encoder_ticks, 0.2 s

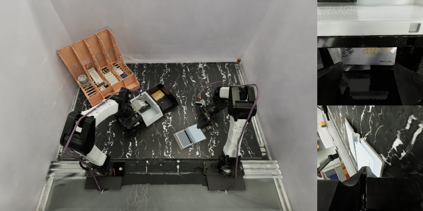R joints -4 125 71 -71 -51 -44, 237 -203 26, -31 80 -52, 22 -47 -86, 0. L joints -19 91 53 -39 9 33, 263 203 41, 16 -22 -96, -80 -61 0, 84. Camera -182 10 962, 51 1 -86, 0 -100 -2
2004,3476,2860,1242,1467,1550,0,1830,3080,2654,1599,2151,2427,84

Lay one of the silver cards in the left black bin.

2004,3472,2857,1253,1471,1552,0,1830,3080,2652,1598,2150,2428,79
